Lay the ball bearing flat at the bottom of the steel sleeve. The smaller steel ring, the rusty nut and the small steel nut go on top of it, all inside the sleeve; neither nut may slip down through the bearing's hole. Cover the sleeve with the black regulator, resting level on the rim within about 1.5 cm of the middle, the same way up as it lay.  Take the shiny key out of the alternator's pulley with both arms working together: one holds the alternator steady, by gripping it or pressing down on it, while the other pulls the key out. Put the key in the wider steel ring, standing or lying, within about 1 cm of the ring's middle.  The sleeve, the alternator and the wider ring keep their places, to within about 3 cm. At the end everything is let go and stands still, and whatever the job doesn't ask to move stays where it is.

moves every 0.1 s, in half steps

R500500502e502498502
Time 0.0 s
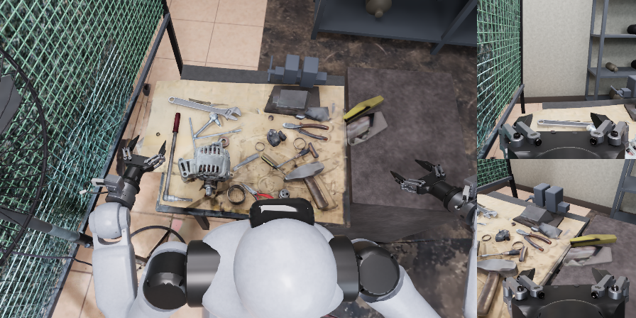C567 R619733341467559574591500541090e620701201 L425730364522527594597497478090e419739208

R500500508500496496500e511496509
R499500516500492494500e523490519
R498500524499488490500e534484528
R496502530499482488500e543480539
R494502538499478486500e551474551
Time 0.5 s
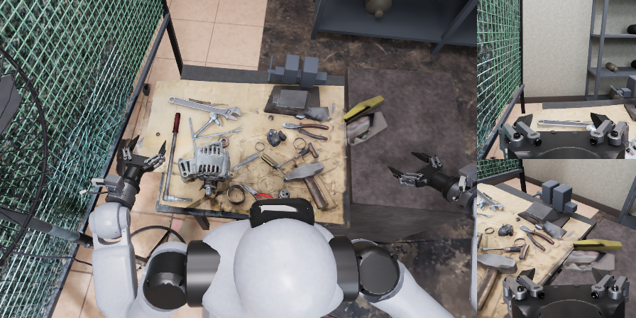C567 R617733347464562569586493551090e628698208 L425730364522527594597497478090e419739208

R493504547497476482500e556470563
R485504551497474480500e559468574
R478504560499470478500e557464585
R472508564499466478500e556462599
R464510568499462478500e553460611
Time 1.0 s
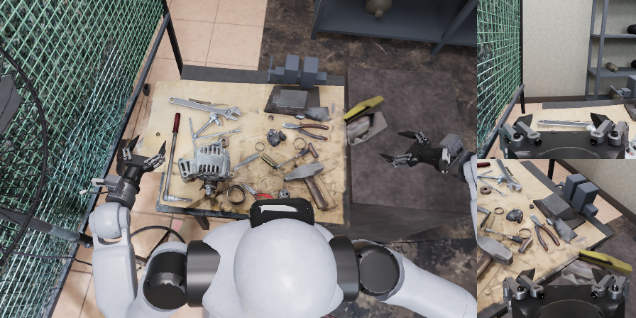C567 R611735362458571557565479573090e642689230 L425730364522527594597497478090e419739208

R456514571499460476500e546460623
R444516574496458474500e536460634
R434518574496454474500e525462645
R423522575498452474500e511466650
R414528571498452474500e497470652
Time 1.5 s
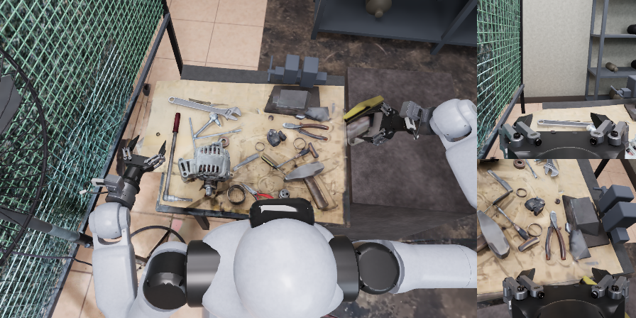C567 R593740381457582537523470593090e648679266 L425730364522527594597497478090e419739208

R402532566499450476500e482474655
R396534561499448476500e466476656
R389536555498448474500e451482653
R381542548498450474500e435488650
R372542538499450478500e423494641
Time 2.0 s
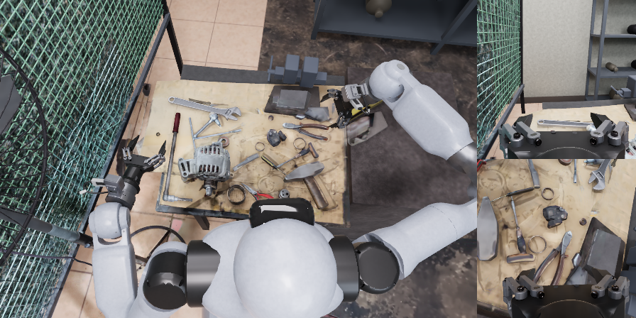C567 R566748394463591519475471592090e639674303 L425730364522527594597497478090e419739208

R370542528499448478500e412500632
R369542522501450478500e401504620
R365540512501452480500e394508607
R368540502501454482500e388512595
R370538496501456484500e387514581
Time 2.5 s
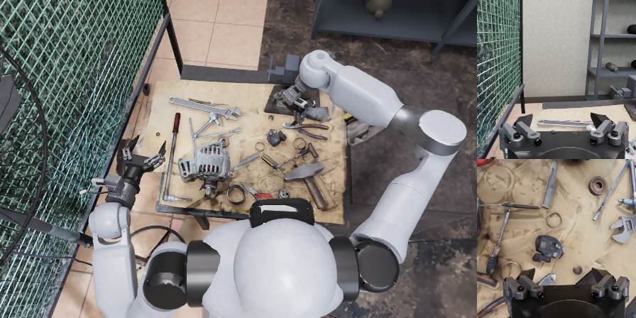C567 R528760397478597504428481567090e610676334 L425730364522527594597497478090e419739208

R375536490501458484500e386516569
R379532484503460486500e387516555
R388528479503462488500e394516543
R398524476503466488500e400516532
R408520476503472490500e407516524
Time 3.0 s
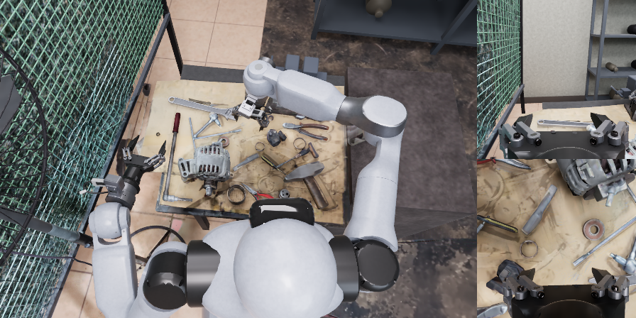C567 R498767392490599501408490538090e583679347 L425730364522527594597497478090e419739208

R420518475501474492500e421514517
R435514478501478492500e433512510
R449510483502484494500e446510507
R461508488502488498500e464506504
R480504495502494498500e480504501
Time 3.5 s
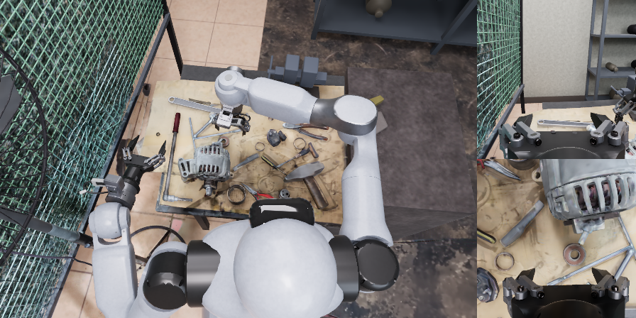C567 R484770387495600501403495522090e569682350 L425730364522527594597497478090e419739208

R494502498e492502500
hold
hold
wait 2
R498506500500498500484
R496512498500496500484
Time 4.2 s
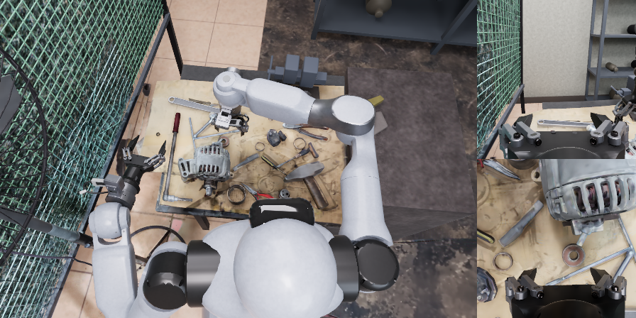C567 R484771387495600502402495521081e567682350 L425730364522527594597497478090e419739208

R492516495500494500473e488474501
R494518494500494500481e486466501
R500512502502494498472
R498514500500494500481
R494514496500492500473
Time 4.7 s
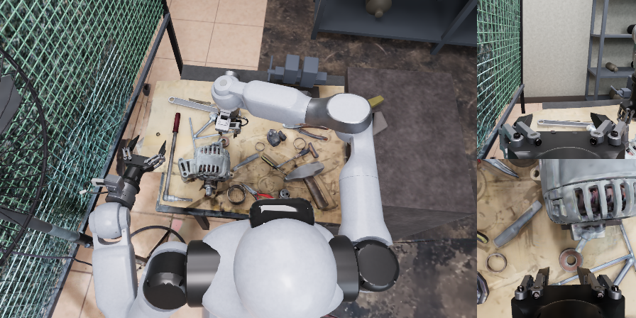C567 R482775386495600501401494515042e565679350 L425730364522527594597497478090e419739208

R498518496500494498481e486484501
R496520496500496500488e486484501
R502520502
R502524502
R500528498
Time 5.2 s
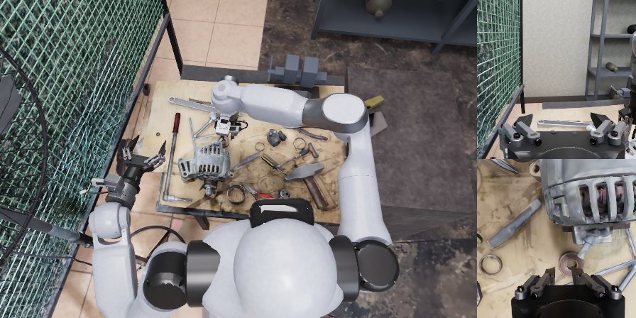C567 R481779386495600502401494513026e563678350 L425730364522527594597497478090e419739208

R500528498
R500526500
R500518500
R500512498
R500508498
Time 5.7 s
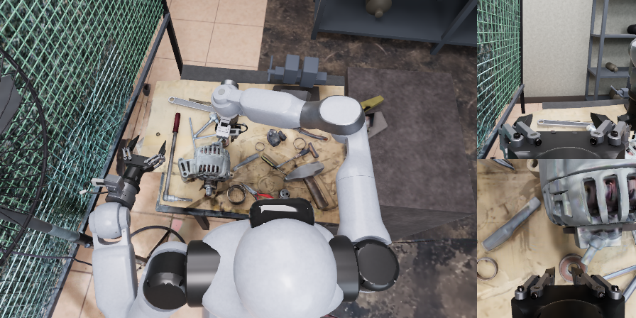C567 R481785386495600501401495513026e562681350 L425730364522527594597497478090e419739208

R500508498
R500506500500500500474
R500504500500500500474
R500502500500500500485e494492500
R500502500500500500485e494492500
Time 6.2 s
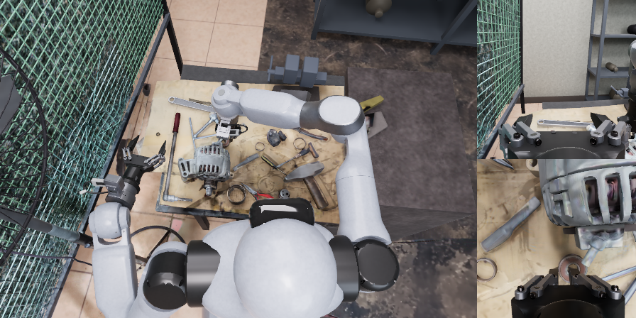C567 R481785386494600501401494513016e562680350 L425730364522527594597497478090e419739208

R500502500500500498485
R500486500
R500472498
R500460500
R498456502
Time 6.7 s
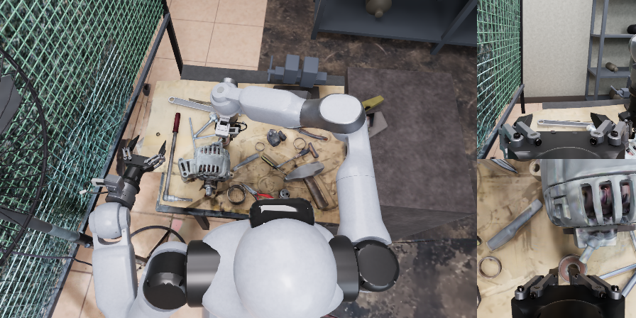C567 R482781385496600501401496513016e562678350 L425730364522527594597497478090e419739208

R498456502
R496456500
R496472500
R496488500
R498496498
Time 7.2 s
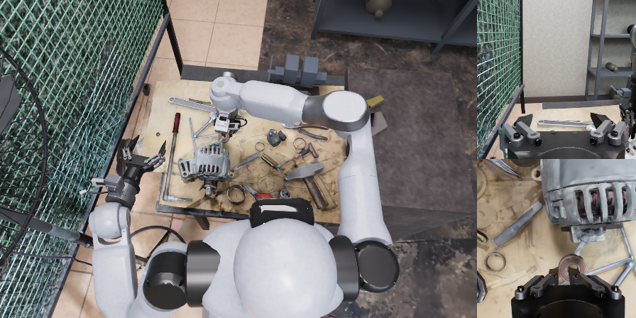C567 R481775386496600501401495513016e563674350 L425730364522527594597497478090e419739208

R498496498
R500496500
R500496500
hold
hold
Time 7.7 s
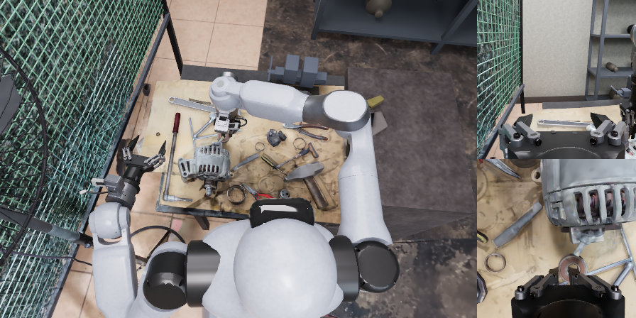C567 R481774385495600501401495513016e564674350 L425730364522527594597497478090e419739208

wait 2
R510498499500496500490e510498499
R535496490502484498490e534488498
R569494478506470494490e562478494
R594492460505460492490e583470489
R603490441503454492490e595468480
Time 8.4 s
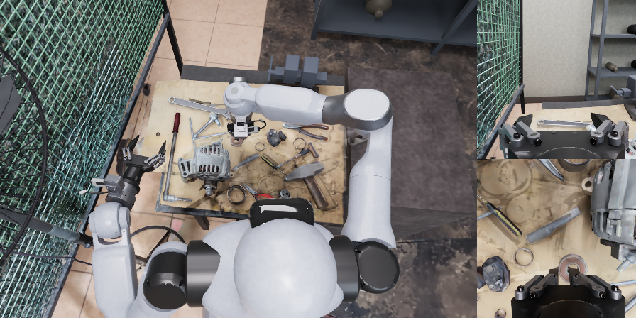C567 R497773380499600504400499490016e576670348 L425730364522527594597497478090e419739208

R604490429501454492490e597468474
R591490424500458492490e586472471
R572492433500464494490e566478474
R541494455500478498490e543486481
R517498479498492498490e516496493
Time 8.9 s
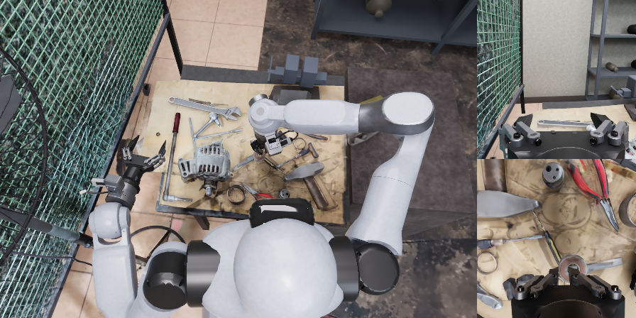C567 R515771366502600504407504462016e594664342 L425730364522527594597497478090e419739208

R502500496
R500500500
hold
hold
R469504460500480496490e475510512
R410508369501440488490e414532533
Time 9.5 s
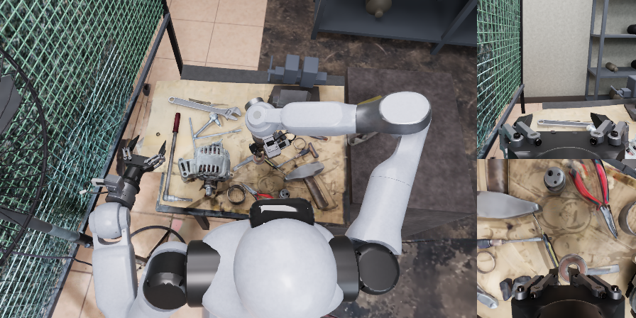C567 R511771360506600505412508452016e590665343 L425730364522527594597497478090e419739208

R367502296503408486490e364550543
R390496316504420494490e382546529
R453496415502464500490e450522509
R493498484500494500490
hold
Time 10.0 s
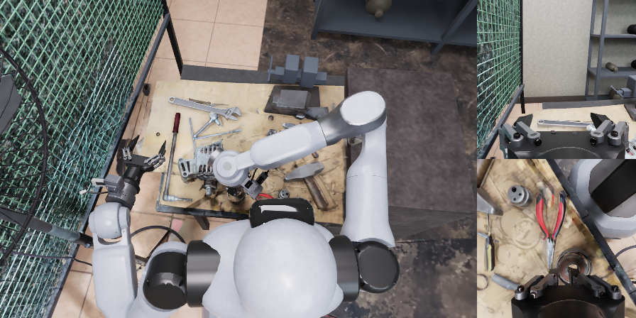C567 R494771333508599510440512421016e571672349 L425730364522527594597497478090e419739208

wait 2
R496512502
R492522502
R490530501500500500504e474476500
R492530500e468460498
R500526508504500498508
